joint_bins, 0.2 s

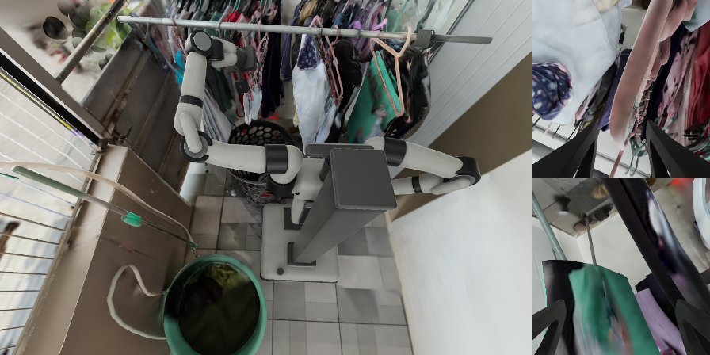R joints -37 93 -115 -142 -119 49 -41, 242 -195 628, 78 -3 -62, 32 87 37, 89. L joints -79 87 -32 -99 -29 -75 -29, 397 256 1062, 57 -41 -71, 19 91 -38, 38. Camera -343 175 1606, 45 3 -89, 3 -100 -2

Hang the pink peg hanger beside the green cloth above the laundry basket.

128 128 128 128 128 128 128 252 127 128 128 129 129 127 127 113
